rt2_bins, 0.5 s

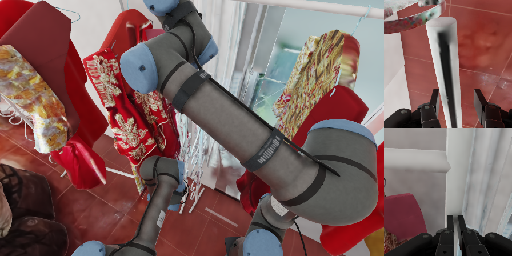R 609 -54 1761, 89 -17 -42, -19 -98 0, 7. L 540 98 564, 35 30 -89, -89 41 -21, 44. Camera -79 -40 1960, 68 -4 -74, -5 -100 1

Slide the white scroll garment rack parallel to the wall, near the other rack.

0 125 129 128 128 128 128 235 125 129 127 128 128 128 129
